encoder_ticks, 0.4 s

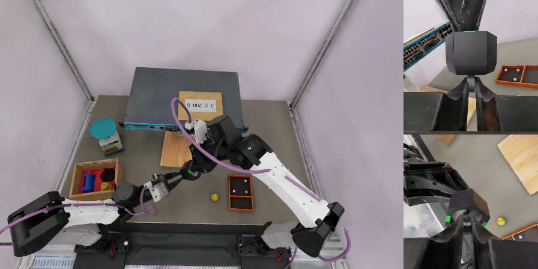R joints 44 78 86 -56 -21 3, 197 -33 289, 20 70 -69, 79 -53 -31, 11. L joints -54 72 13 73 12 22, 196 2 231, 39 -89 24, -79 -46 -40, 9. Camera -140 -46 964, 57 -1 -82, 2 -100 3
2549,2931,3028,1414,1814,2083,11,1429,2872,2200,2879,2184,2298,9

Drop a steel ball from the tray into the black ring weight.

2549,2931,3027,1414,1813,2083,26,1429,2872,2200,2879,2184,2298,0
